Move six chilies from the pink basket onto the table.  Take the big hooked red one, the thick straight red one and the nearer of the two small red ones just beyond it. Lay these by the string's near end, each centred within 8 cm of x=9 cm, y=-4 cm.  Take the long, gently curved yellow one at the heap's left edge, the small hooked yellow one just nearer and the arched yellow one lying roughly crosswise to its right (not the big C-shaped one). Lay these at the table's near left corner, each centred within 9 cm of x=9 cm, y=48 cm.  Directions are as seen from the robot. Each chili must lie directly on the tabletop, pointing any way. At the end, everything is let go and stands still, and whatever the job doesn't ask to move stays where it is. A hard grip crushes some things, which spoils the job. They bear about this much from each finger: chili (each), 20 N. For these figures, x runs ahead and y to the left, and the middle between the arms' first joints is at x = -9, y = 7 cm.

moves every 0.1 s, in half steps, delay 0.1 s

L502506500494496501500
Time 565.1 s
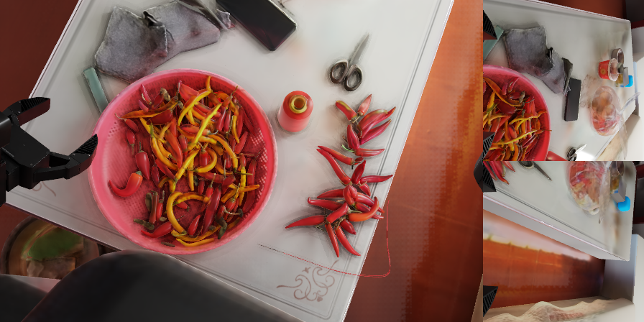C579 R609694296507559580599502490094e553655181 L437694307549557566581499441095e401628187

L504512497488490502500
L512518498478480504500e485504517
L518528497470474504500e485518529
L526532495467474506500
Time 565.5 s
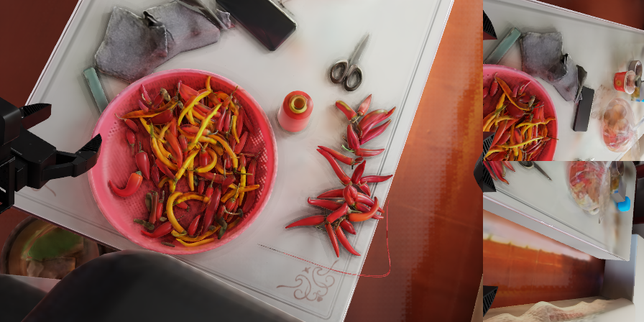C579 R609694296507559580599502490094e553655181 L437699306538569561588493453095e402632190

L524532497465470507500
L527530501464468505460e562580566
L527530505464468505460e580584578
L523534506464468505460
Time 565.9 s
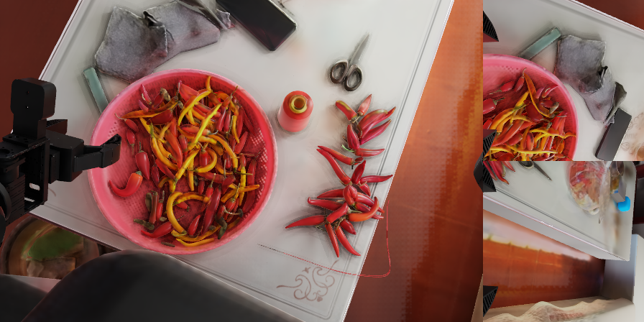C579 R609694296507559580599502490094e553655181 L440707304522585548596489474084e409643199

L524538508464466505460
L518542507464466505463
L510552498457462508473e532534594
L515560493451458507485e526528593
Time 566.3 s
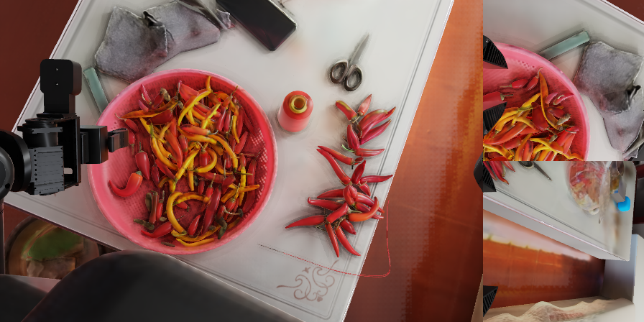C579 R609694296507559580599502490094e553655181 L444714304510594532599490496033e421653214

L520566490445454509495e530524594
L520562486449460508500e453504586
L519552484454468507500e394484584
L501534484475488507500
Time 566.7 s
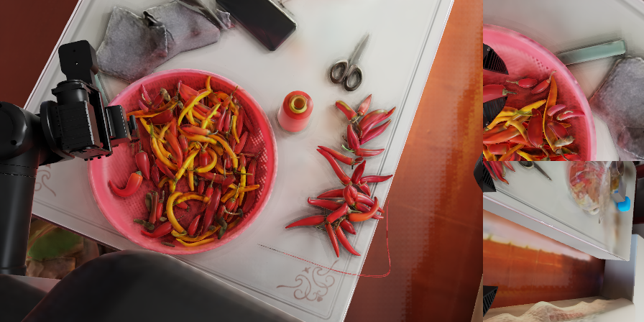C579 R609694296507559580599502490094e553655181 L447723304502600507597496524024e420656227

L498514488493500503500
L503502495
hold
hold
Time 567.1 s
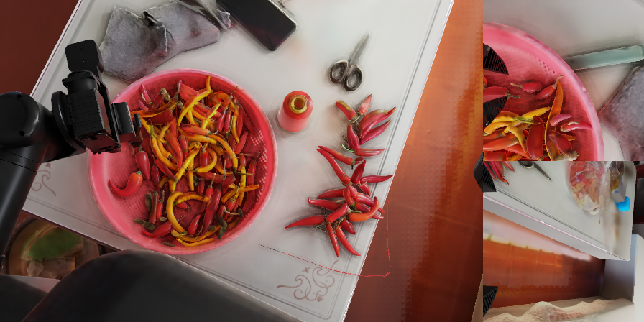C579 R609694296507559580599502490094e553655181 L447726302500600500596500527024e411654233

L500510502
L500518508
L499530516e473490532
L500532520500502500500e468488537
L496524511
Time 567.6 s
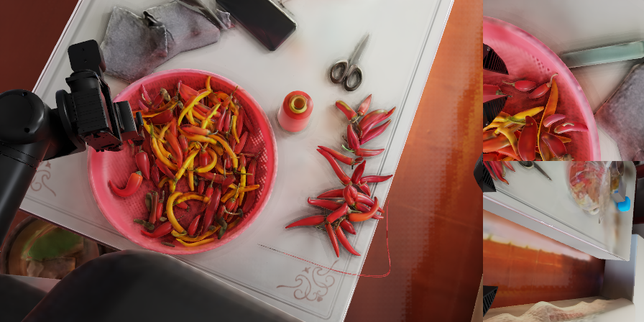C579 R609694296507559580599502490094e553655181 L447730304501600500596499527024e409653236

L501520506
L501522504
L501520504e487494515
L501514504e485492515
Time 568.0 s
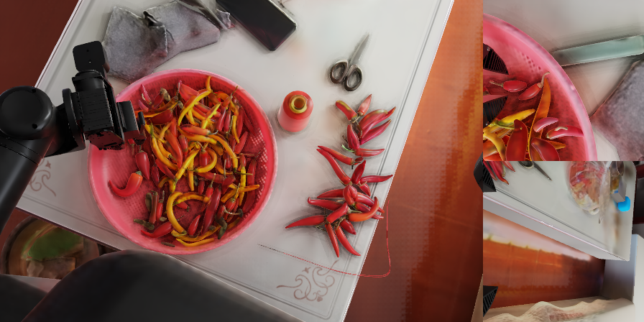C579 R609694296507559580599502490094e553655181 L447735306500600500596500527024e407653239

L498512502
L502512500
L500512500
L500512502
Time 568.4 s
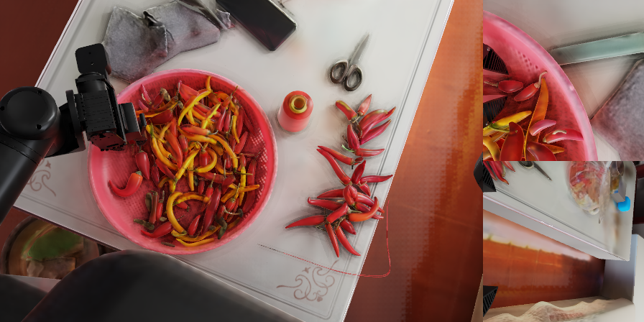C579 R609694296507559580599502490094e553655181 L447737306500600500596500526024e406652241

L500512502
L500506502500500500495
L500502502500500500495
L502500502500500500492
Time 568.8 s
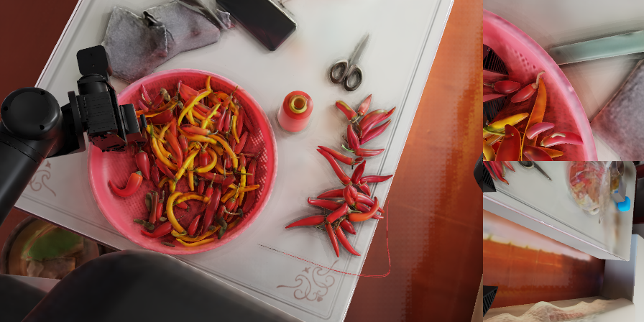C579 R609694296507559580599502490094e553655181 L447739306500600500596500526022e406652241

L502500502500500500492
L500500502500500500492
L500500500500500500493
L500500500500500500495
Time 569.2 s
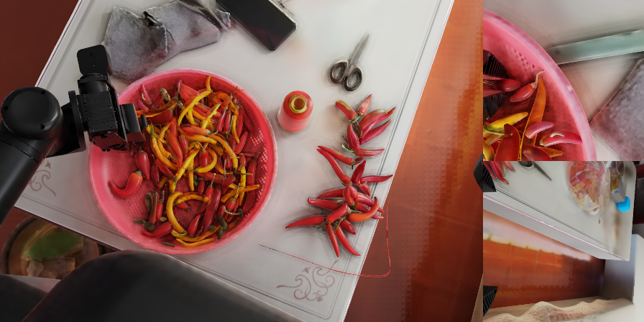C579 R609694296507559580599502490094e553655181 L447739306500600500596500526013e406652241

hold
hold
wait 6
L500488500
L500478500
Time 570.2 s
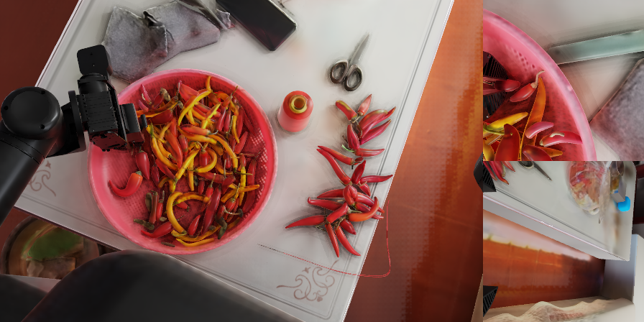C579 R609694296507559580599502490094e553655181 L447739306500600500596500526010e406652241

L504450497
L507428493502502500500
L537426472502510500500
L561436447500518500500e472488493
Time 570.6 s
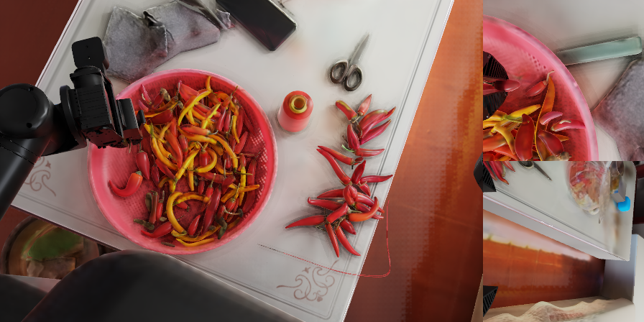C579 R609694296507559580599502490094e553655181 L448728304499600500597501525010e405651239

L591466423500526498500e472486501
L593490411500532502500
L607500400500534500500
L604498407500534500500
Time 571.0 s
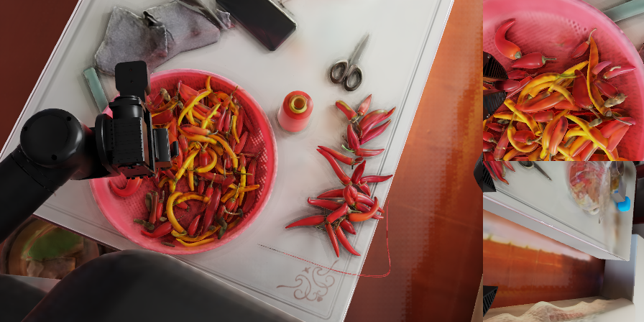C579 R609694296507559580599502490094e553655181 L466722290500600500600500508010e402650240

L607498408500534498500
L603498409500534500500
L605498409500534500500e541498594
L601498411502536500500
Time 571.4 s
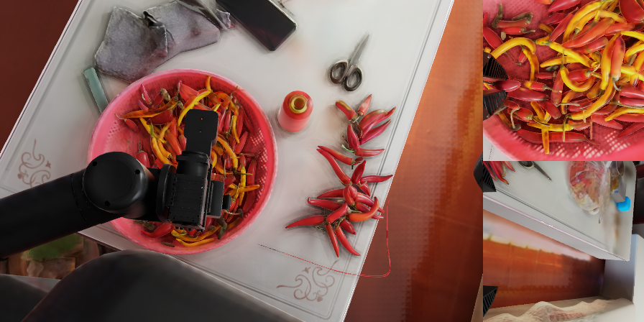C579 R609694296507559580599502490094e553655181 L487722271500600499599500486010e407651250

L601498411502534500500
L603498411500534500500e607498579
L592520425502530502500
L581540435504526501500
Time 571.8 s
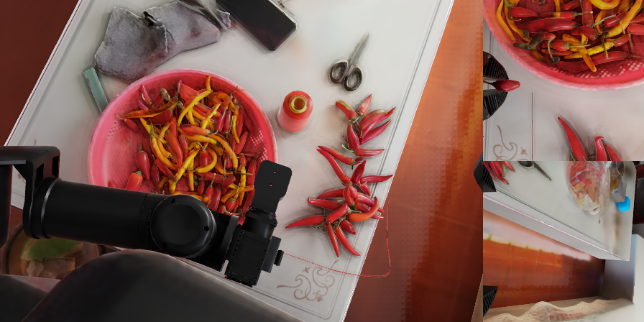C579 R609694296507559580599502490094e553655181 L508722253500600499594499465010e422651265

L546566454500516502500
L524578477500508500500
L504564497
L501538496
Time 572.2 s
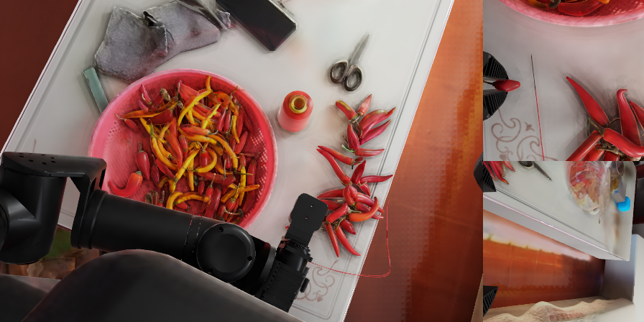C579 R609694296507559580599502490094e553655181 L517735245500600500590500456010e435653264

L502522498e512496510
L500520498e511494514
L500510502500500500508
L500502500500500500508
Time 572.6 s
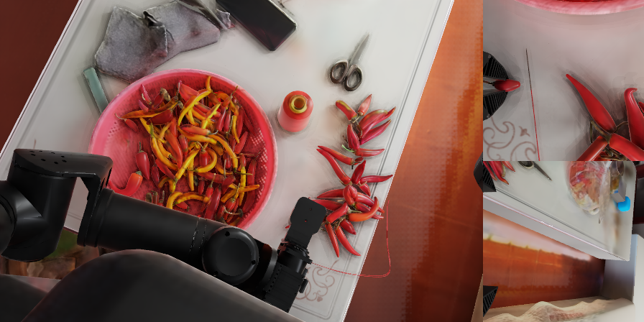C579 R609694296507559580599502490094e553655181 L517740245500600500590500456011e438653264

L502500500500500500506
hold
hold
hold
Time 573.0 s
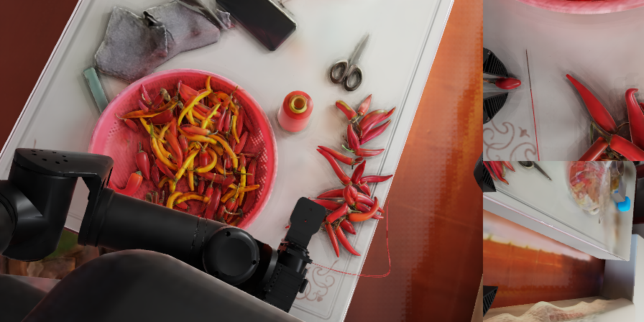C579 R609694296507559580599502490094e553655181 L517740245500600500590500456017e438652264

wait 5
L500480500
L500460500
L490430510500496498500
L479408520499492496500
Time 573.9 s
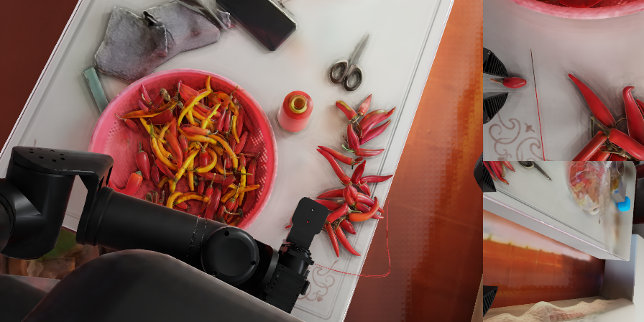C579 R609694296507559580599502490094e553655181 L516732245500600500590500456017e433652266

L448428545500482492500
L421456564500472490500
L394486575498466490514
L398492573498466488514e370448513
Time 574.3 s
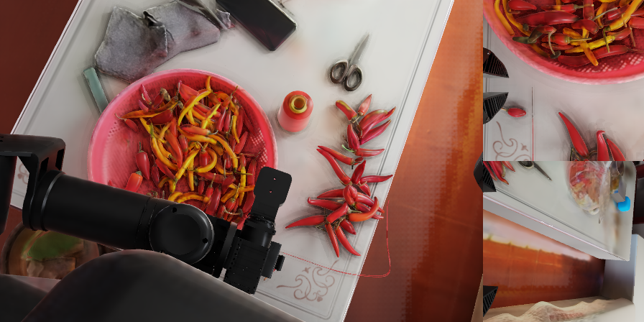C579 R609694296507559580599502490094e553655181 L504723255505600500595495469018e418648269

L390498576498466490511e375438508
L393496578500468490500
L391498578500468490500
L390498576498466490500
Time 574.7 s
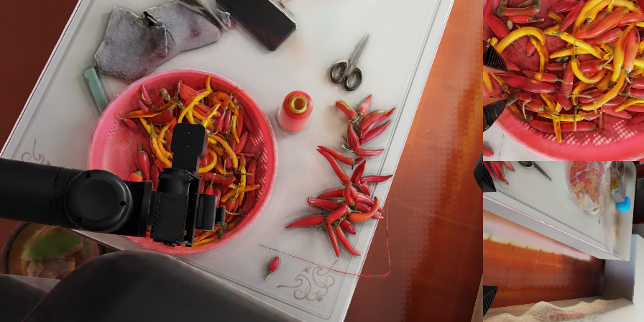C579 R609694296507559580599502490094e553655181 L483722270513599501599487493030e394635270

L391498578498466490500
L391500580500466490500
L403518570501474494500e450440485
L412538560502482498500e471466487
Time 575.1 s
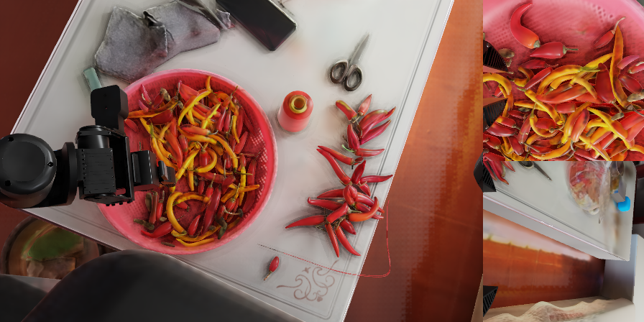C579 R609694296507559580599502490094e553655181 L463723286521598504596478516030e378619269

L440544538500490498500
L456542525
L481522510
L493508503
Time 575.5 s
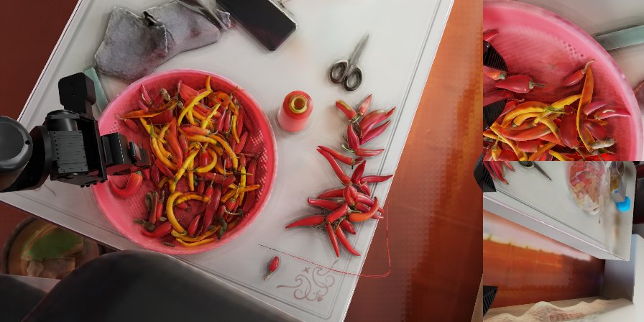C579 R609694296507559580599502490094e553655181 L452730293522597506595477522030e375616268

hold
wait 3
L502506508500498500500
L501512516
L501518518500496500500
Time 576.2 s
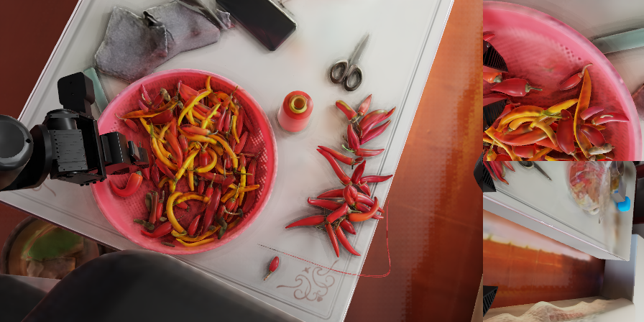C579 R609694296507559580599502490094e553655181 L451732294522597505595478522030e376617268

L501520516
L502518510
L502512508
L503512504
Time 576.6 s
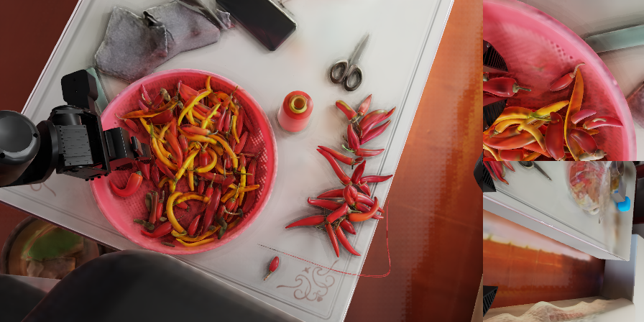C579 R609694296507559580599502490094e553655181 L452735296522597506594477524030e378620268

L502512502
L502512500
L502512502
L502512502
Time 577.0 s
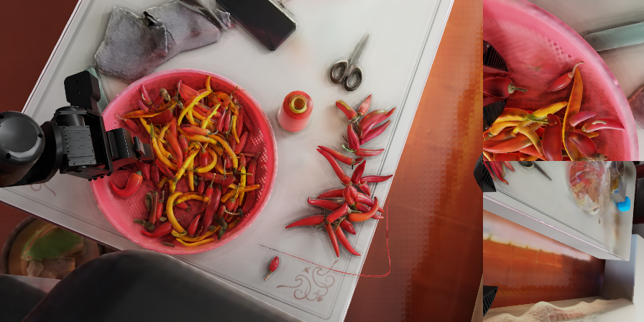C579 R609694296507559580599502490094e553655181 L452737297522597506594477524030e379621268

L502508502500500500495
L500502500500500500495
L500500500500500500492
L500500500500500500492
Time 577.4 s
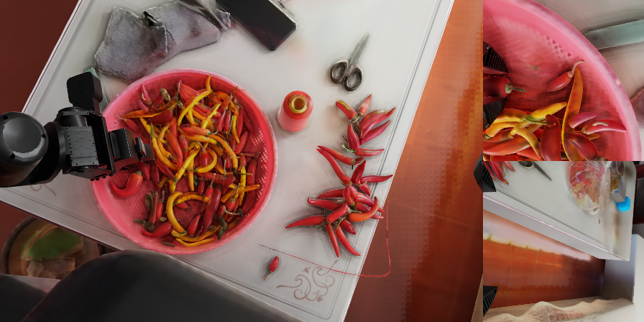C579 R609694296507559580599502490094e553655181 L453739297522597506594477524026e380622268

L500500500500500500492
L500500500500500500494
L500500500500500500495
hold
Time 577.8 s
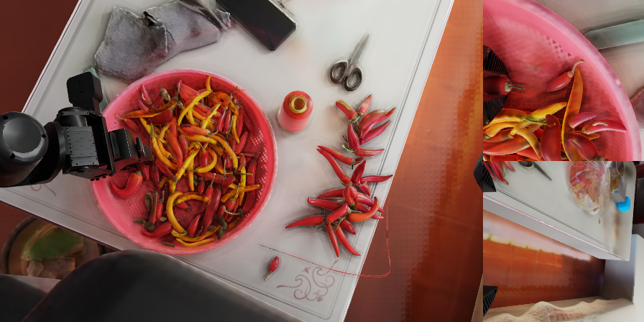C579 R609694296507559580599502490094e553655181 L453739297522597506594477524021e380622268

hold
L500500500500500500506
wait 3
L496490501
L494480499
L496458499
L501442496
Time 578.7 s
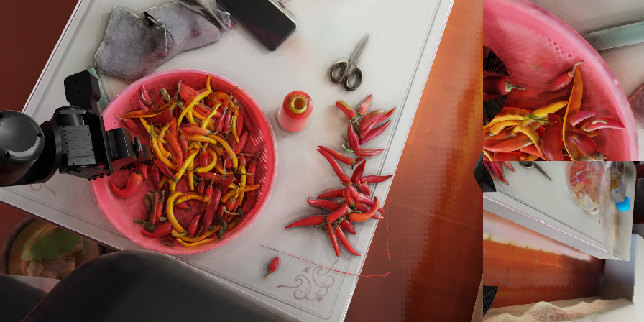C579 R609694296507559580599502490094e553655181 L452736297522597505594477524020e378620268

L531430482500508502500
L557426467500516502500
L594450449502526500500
L613480442502532502500
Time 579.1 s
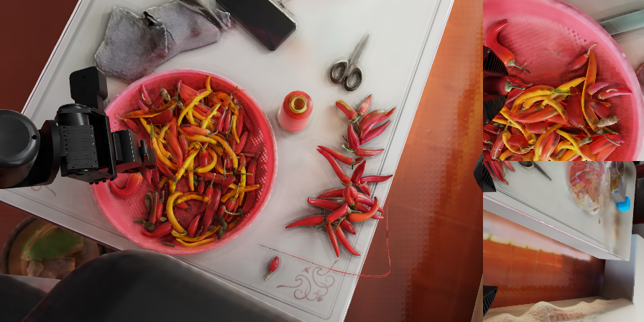C579 R609694296507559580599502490094e553655181 L459723292520598504596479517020e378618269

L624496427498536502500
L621496432498536502500e580590493
L618498435501534504500e590586491
L618500435501532504500
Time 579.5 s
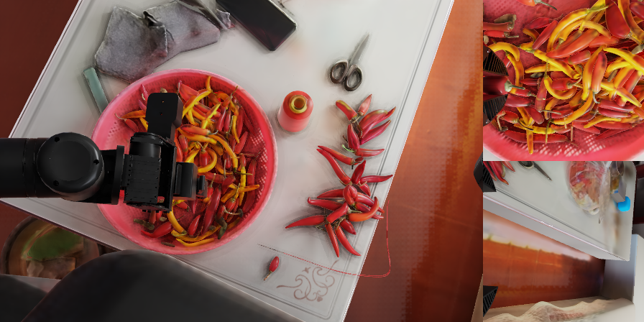C579 R609694296507559580599502490094e553655181 L483722278518598500598482492020e392633270

L617500433501534504500
L616500437501536504500
L616500435501536504500
L616500437501534504500
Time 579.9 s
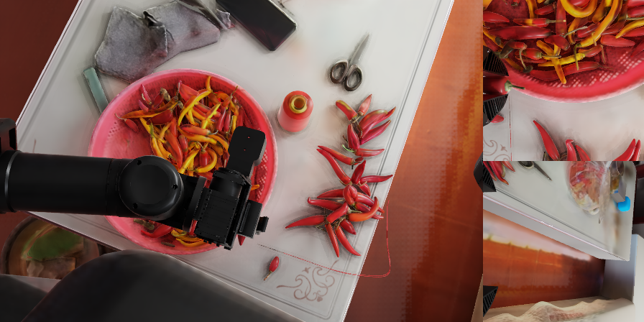C579 R609694296507559580599502490094e553655181 L507722264515599495593485468020e414646270

L603520442501530504500
L590540450503526504500
L553566469503516504500
L528576485501508504500
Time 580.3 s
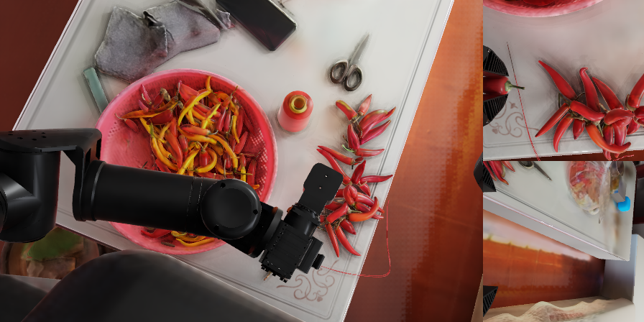C579 R609694296507559580599502490094e553655181 L527727252512599493585486450020e436650270

L502564500
L502538500
L500522502
L498518500
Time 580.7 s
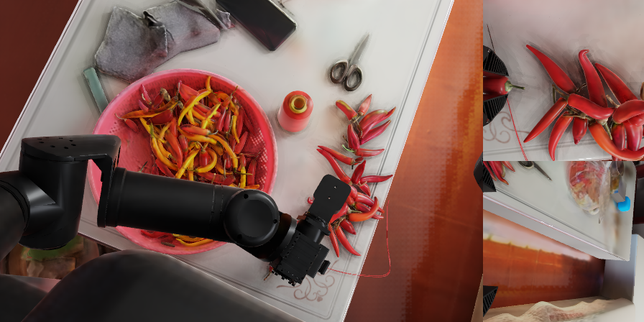C579 R609694296507559580599502490094e553655181 L529738251510599493584488448020e443651268

L500510500500500500514
L500504500500500500509
L500500500500500500506
hold
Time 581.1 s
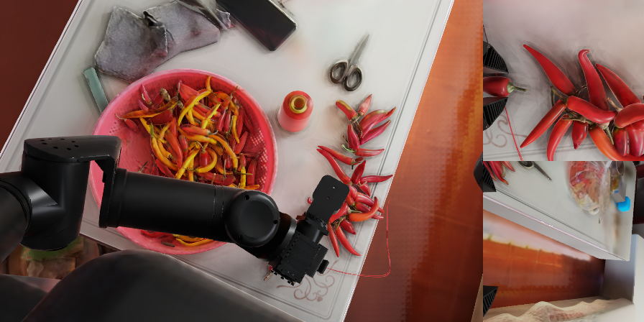C579 R609694296507559580599502490094e553655181 L529739251510599494584488448028e444651268

hold
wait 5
L498480500
L496458503
L480428510
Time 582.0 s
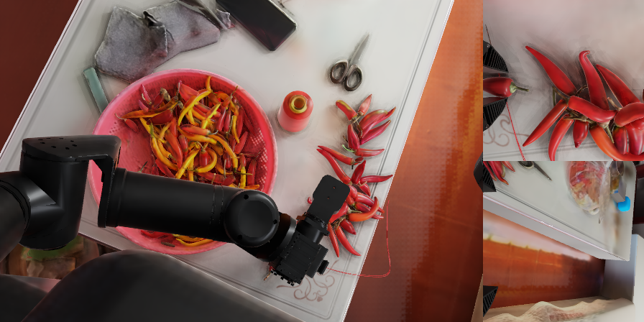C579 R609694296507559580599502490094e553655181 L528737251510599494584488448029e442650268

L463410517500498498500
L427432534499496496500
L398460542499494496500
L373488547500494500508
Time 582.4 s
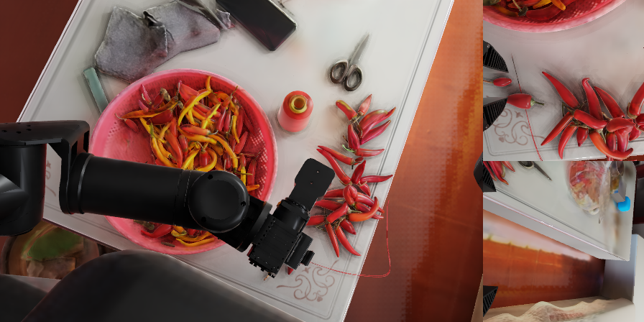C579 R609694296507559580599502490094e553655181 L514723258510599494586488450029e425647273

L378492542500494498508
L374498545498494498506
L372498545498494498500
L371498547500494498500
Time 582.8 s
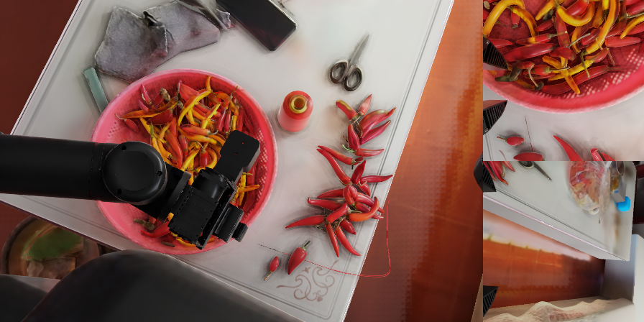C579 R609694296507559580599502490094e553655181 L492722266512599493587486453035e404638275

L371498547500494498500
L371498547500494500500
L369498550500494500500
L384518543
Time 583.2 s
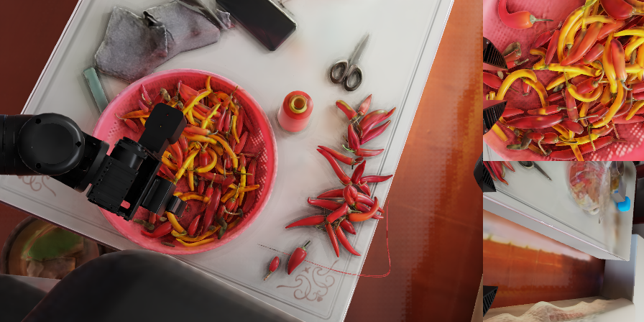C579 R609694296507559580599502490094e553655181 L466722275514599493589484456035e384623274

L396536540500496502500e462458481
L427544524e482488483
L450542516
L480524504
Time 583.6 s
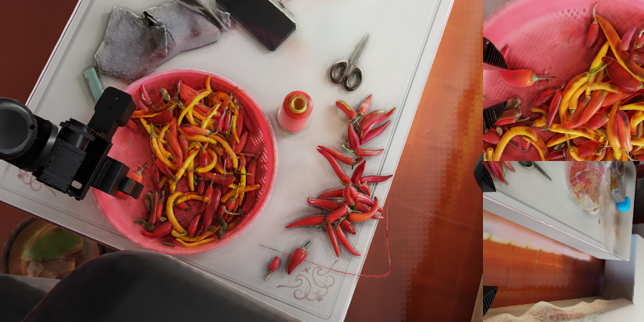C579 R609694296507559580599502490094e553655181 L447729282514599494589485458035e377615272

L494508501
hold
hold
hold
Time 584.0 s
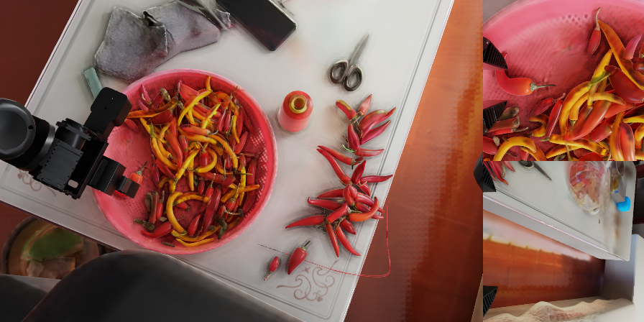C579 R609694296507559580599502490094e553655181 L446730283514599494590485458035e377615272

L505506505
L509512513
L511518516
L509520513
L506520509
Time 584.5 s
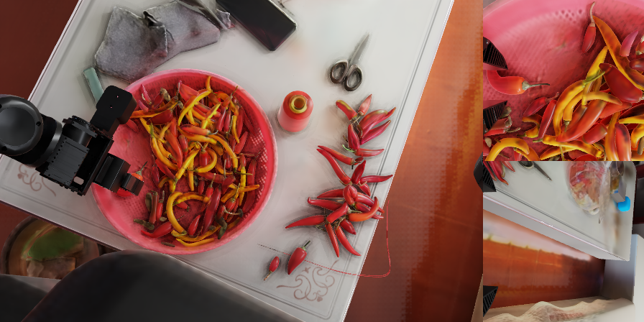C579 R609694296507559580599502490094e553655181 L448733284514599493590485458035e379618272

L503514506
L503512504
L502512502
L502512500
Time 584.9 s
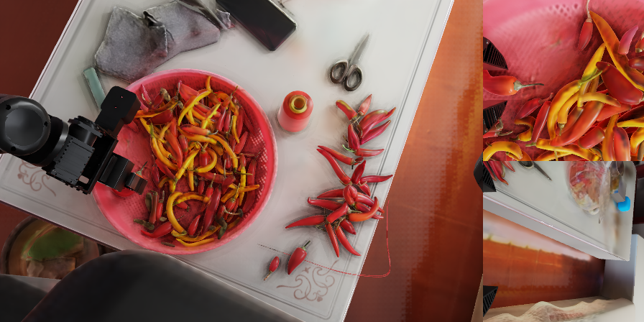C579 R609694296507559580599502490094e553655181 L449736285514599493590485458035e381620272

L502512500
L502512500
L500508500500500500495
L500504500500500500495
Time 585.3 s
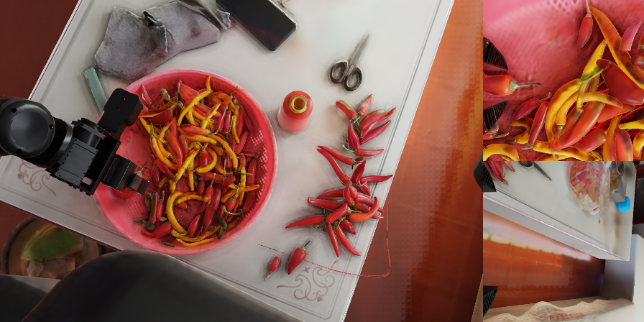C579 R609694296507559580599502490094e553655181 L449738285514599493589485458035e382622272

L500502502500500500492
L500500502500500500492
L498500500500500500492
L500500502500500500492
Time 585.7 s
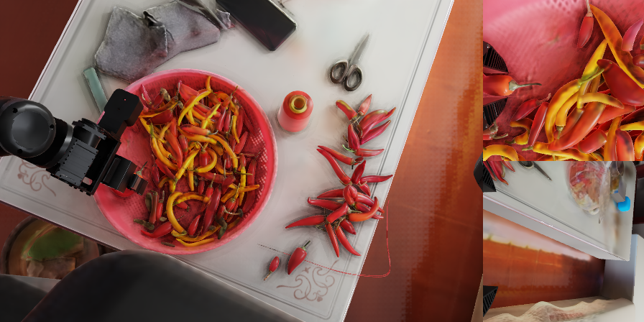C579 R609694296507559580599502490094e553655181 L449739285514599493589484458027e382622272

L500500502500500500492
L498500502500500500493
L500500500500500500495
hold
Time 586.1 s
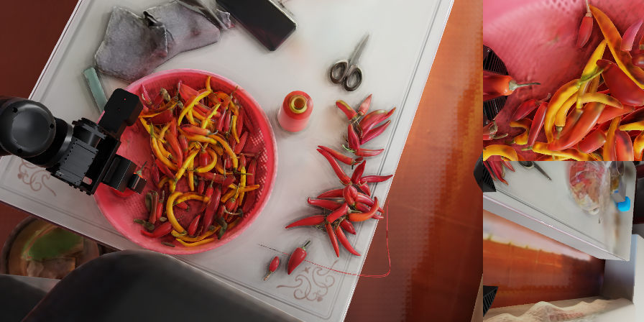C579 R609694296507559580599502490094e553655181 L449739285514599493589484458021e382622272

hold
L500500500500500500506
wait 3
L500490500
L502480500
L506454499
L510434500
